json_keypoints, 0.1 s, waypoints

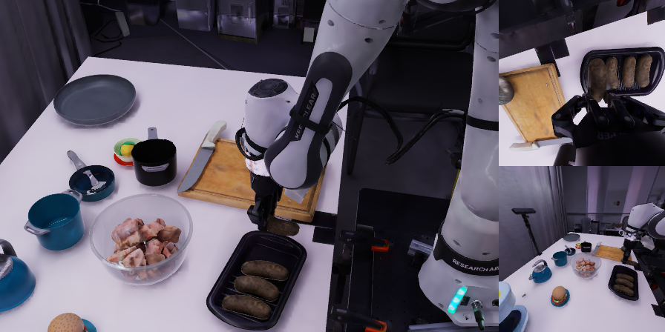R 386 -90 97, -1 1 -100, 26 97 0, 31. Camera 260 712 970, 15 -74 -66, -98 -20 0
{"arm": {"points": [386.9, -91.2, 217.3, 379.0, -114.8, 97.2, 392.0, -65.8, 97.4]}}

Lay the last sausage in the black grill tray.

{"arm": {"points": [387.6, -82.3, 179.5, 385.1, -91.5, 59.5, 390.1, -72.1, 59.6]}}
